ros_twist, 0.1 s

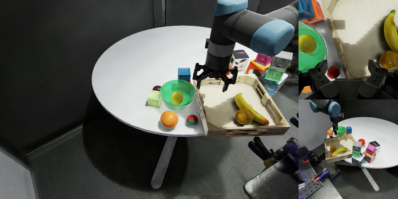R 492 160 133, 0 0 -100, -67 -74 0, 81. Camera 142 553 587, 65 -26 -71, -44 -89 -8

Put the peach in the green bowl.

twist: {linear: {x: -0.192, y: -0.144, z: -0.045}, angular: {x: 0.00, y: 0.00, z: -0.98}}
gripper: {position: 0.081}
